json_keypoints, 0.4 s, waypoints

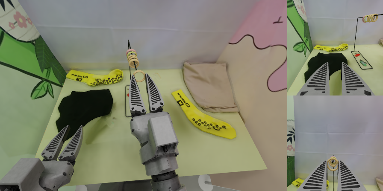R 517 13 308, 99 16 6, 16 -99 0, 32. L 419 244 151, 91 -5 -41, -5 -100 0, 37. Base. Head 0 54. Camera 289 34 586, 53 -8 -85, -5 -100 6
{"right": {"points": [399.2, -6.1, 301.2, 513.3, 38.8, 308.4, 521.6, -12.7, 308.6]}, "left": {"points": [310.1, 249.7, 200.1, 417.9, 215.3, 151.0, 420.9, 272.5, 151.0]}, "base": [0.0, 0.0, 0.000], "head": [0.000, 0.939]}

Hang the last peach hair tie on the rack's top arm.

{"right": {"points": [400.0, -4.0, 305.4, 515.2, 34.5, 313.1, 521.4, -5.8, 313.1]}, "left": {"points": [310.0, 249.8, 200.3, 417.8, 215.1, 151.2, 420.9, 272.7, 151.1]}, "base": [0.0, 0.0, -0.001]}
